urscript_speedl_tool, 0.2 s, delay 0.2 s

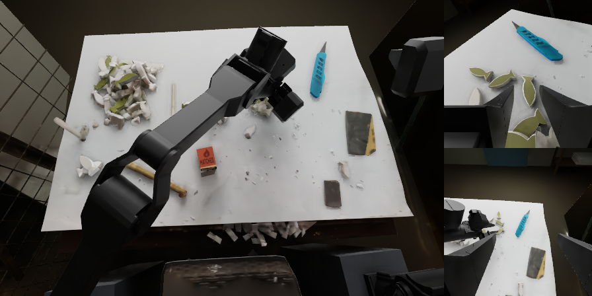R 296 262 244, -10 63 77, 99 -1 14, 86. L 151 509 365, 55 67 50, 62 7 -78, 34. Camera 559, 2 94 35, 100 -2 0

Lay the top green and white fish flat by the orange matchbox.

speedl(in_tool([0.000, 0.000, 0.000, 0.00, 0.00, 0.00]), a=5) # right
rq_move(0) # right
speedl(in_tool([0.004, -0.010, -0.006, -0.01, -0.01, 0.01]), a=5) # left
rq_move(153) # left
